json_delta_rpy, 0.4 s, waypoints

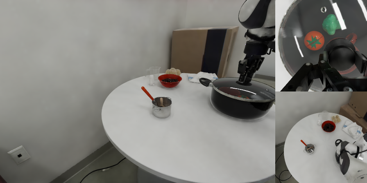R 490 -256 156, -1 1 -100, -2 100 1, 46. Camera 161 398 412, 83 -32 -46, -39 -92 -6

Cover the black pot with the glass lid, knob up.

{"arm": {"position": {"x": 6.6, "y": -4.6, "z": -6.8}, "rotation": {"roll": -0.7, "pitch": -0.5, "yaw": 0.1}, "grip": 0.07}}
